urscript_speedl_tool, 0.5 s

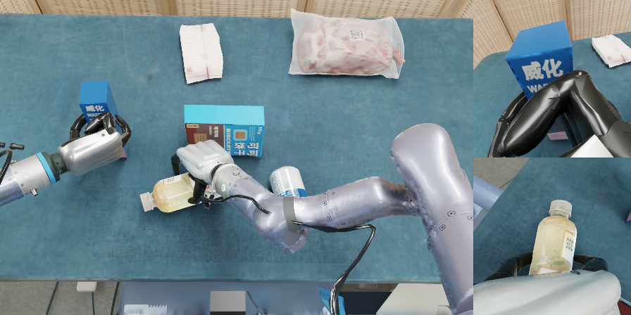R -83 801 349, -43 86 -26, -51 0 86, 52, tips -5 89 124, -18 131 142, -25 76 98, -38 82 79, -53 78 68. L -244 708 455, -14 37 92, 98 20 7, 45, tips 2 89 123, 18 128 141, 25 80 93, 39 85 77, 54 82 65. Camera 854, 2 89 46, 100 -2 0

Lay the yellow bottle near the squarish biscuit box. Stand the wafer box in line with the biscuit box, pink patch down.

speedl(in_tool([-0.009, 0.002, 0.014, 0.00, 0.00, 0.00]), a=5) # right
rq_move(248) # right
set_thumb([0.000, 0.000, 0.000]) # right
set_index([0.000, 0.000, 0.000]) # right
set_middle([0.000, 0.000, 0.000]) # right
set_ring([0.000, 0.000, 0.000]) # right
set_little([0.000, 0.000, 0.000]) # right
speedl(in_tool([-0.016, 0.005, 0.006, 0.00, 0.00, 0.00]), a=5) # left
rq_move(255) # left
set_thumb([0.000, 0.000, 0.000]) # left
set_index([0.000, 0.000, 0.000]) # left
set_middle([0.000, 0.000, 0.000]) # left
set_ring([0.000, 0.000, 0.000]) # left
set_little([0.000, 0.000, 0.000]) # left
